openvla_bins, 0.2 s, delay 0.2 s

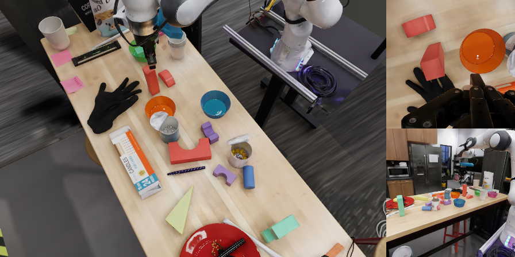R -139 -213 945, 1 50 87, 27 83 -48, 0. Camera 976, 0 -45 -89

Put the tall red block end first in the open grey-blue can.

122 118 136 130 121 115 116
